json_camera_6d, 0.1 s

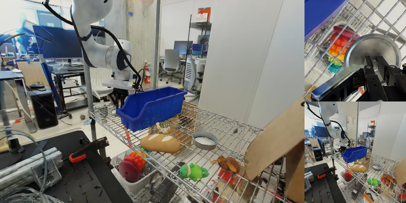R -175 44 793, -13 93 34, -99 -14 3, 17. Camera 352, 4 -94 -35
{"arm": {"position": [-0.175, 0.044, 0.793], "rotation": [-0.078, 0.328, -0.941, -0.989, -0.145, 0.031], "gripper": 0.017}}

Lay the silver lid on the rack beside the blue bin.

{"arm": {"position": [-0.171, 0.041, 0.803], "rotation": [-0.045, 0.361, -0.931, -0.992, -0.129, -0.002], "gripper": 0.040}}
